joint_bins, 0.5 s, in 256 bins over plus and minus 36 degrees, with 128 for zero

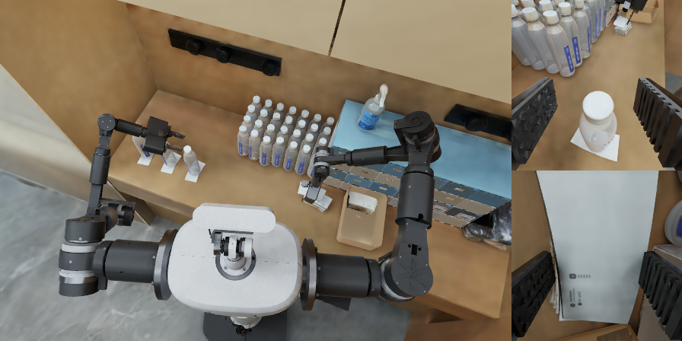R joints 2 76 -37 -93 77 55 14, 440 -274 67, 19 -5 -98, 93 -31 19, 60. L joints -115 -73 95 -102 -79 96 54, 535 297 247, 5 -87 -50, -100 -6 0, 54. Camera -155 -48 1346, 47 2 -88, 7 -100 1

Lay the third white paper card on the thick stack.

136 121 117 114 124 120 152 156 128 128 128 128 128 128 128 170
